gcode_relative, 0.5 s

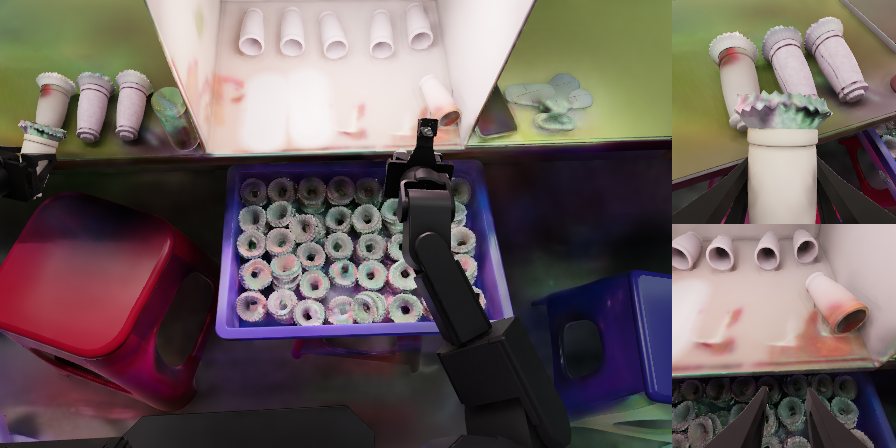R 548 -349 69, 87 -7 -50, -8 -100 -1, 30. L 574 284 61, 78 -26 -57, -30 -96 2, 46. Camera 107 -176 750, 42 -5 -91, -5 -100 3

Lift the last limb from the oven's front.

T1 G91 G1 X41.7 Y-45.4 Z-1.1 A-0.6 B-2.2 C-4.9 S30.4
T2 G91 G1 X53.6 Y52.0 Z1.8 A2.5 B10.1 C10.7 S0.7
